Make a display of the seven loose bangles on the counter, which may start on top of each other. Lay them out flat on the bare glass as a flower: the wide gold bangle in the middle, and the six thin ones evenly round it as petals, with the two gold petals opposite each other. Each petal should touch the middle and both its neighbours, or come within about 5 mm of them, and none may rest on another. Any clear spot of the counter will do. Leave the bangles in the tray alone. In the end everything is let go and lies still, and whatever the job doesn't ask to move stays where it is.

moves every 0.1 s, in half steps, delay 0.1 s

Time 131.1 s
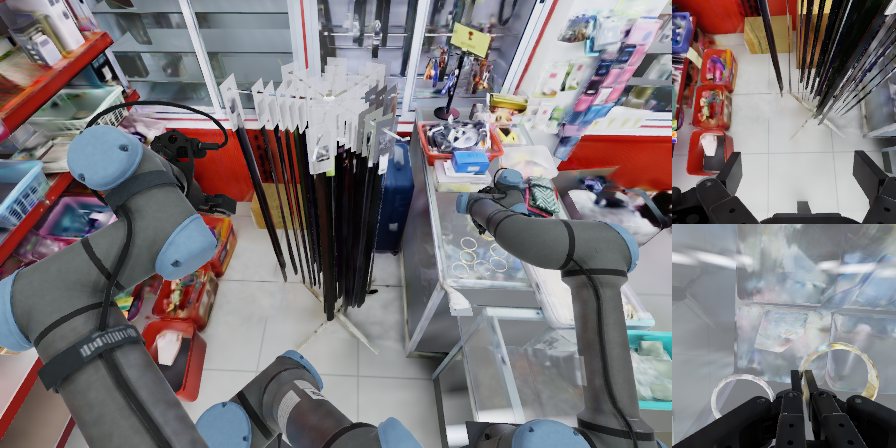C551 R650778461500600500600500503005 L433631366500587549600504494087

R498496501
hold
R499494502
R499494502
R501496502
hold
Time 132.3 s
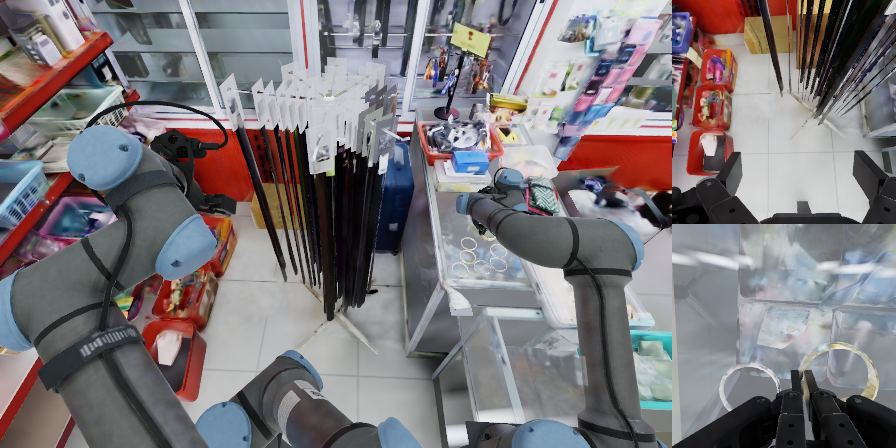C551 R647779456500600500600500503005 L433631366500587549600504494087

R458512402
R463510407
R474506435
R488504468
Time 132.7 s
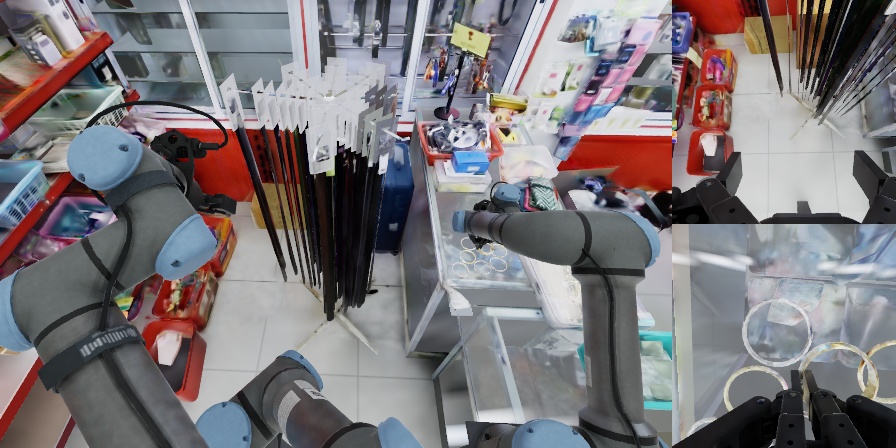C551 R641780440500600500600500503005 L433631366500587549600504494087

R496500493
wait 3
R500508500
R500514500
R500522500
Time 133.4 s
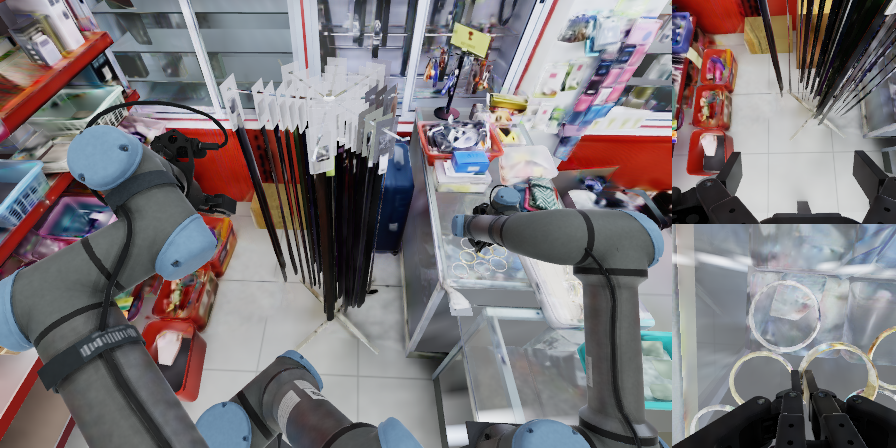C551 R640781439500600500600500503005 L433631366500587549600504494087

R499524498
R500520500
R500512500
R502508499
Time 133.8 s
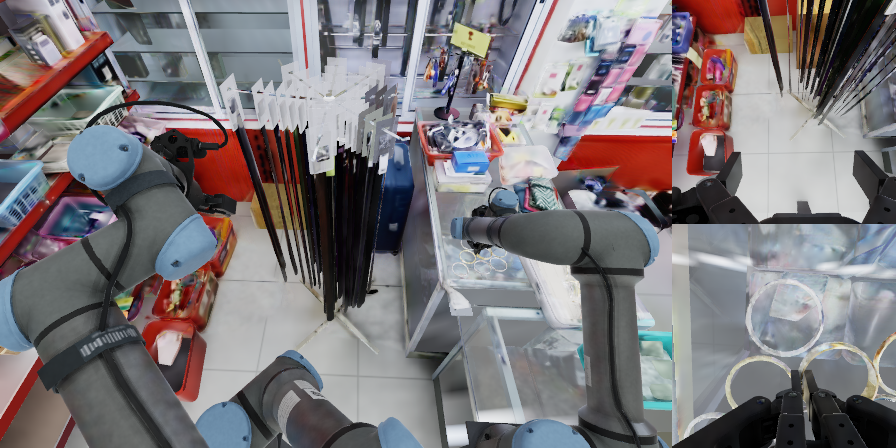C551 R640784439500600500600500503005 L433631366500587549600504494087

R501506498
R501506498
R501506498500500500514
R501506498500500500510
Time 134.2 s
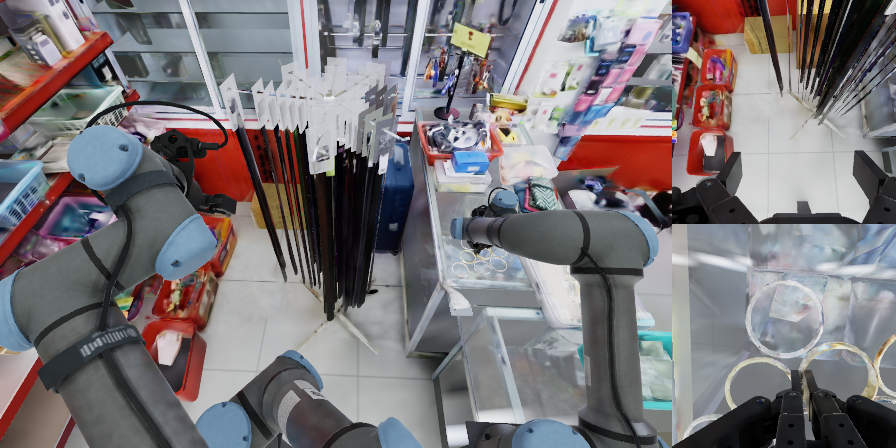C551 R640784440500600500600500503005 L433631366500587549600504494087

R501504498498500501510
hold
hold
hold
